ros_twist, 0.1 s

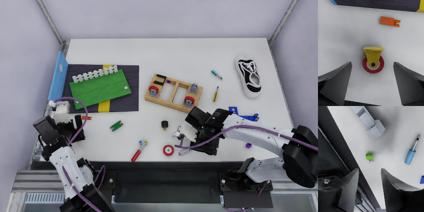R 121 -170 57, 2 9 -100, 97 -24 0, 40. L 188 394 67, 73 11 -67, 15 -99 0, 74. Camera -181 12 955, 48 2 -88, 1 -100 -2

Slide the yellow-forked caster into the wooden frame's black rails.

right_twist: {linear: {x: -0.014, y: -0.015, z: -0.043}, angular: {x: -0.04, y: 0.03, z: 0.27}}
right_gripper: {position: 0.040}
left_twist: {linear: {x: -0.006, y: -0.008, z: -0.055}, angular: {x: 0.00, y: 0.00, z: 0.00}}
left_gripper: {position: 0.074}
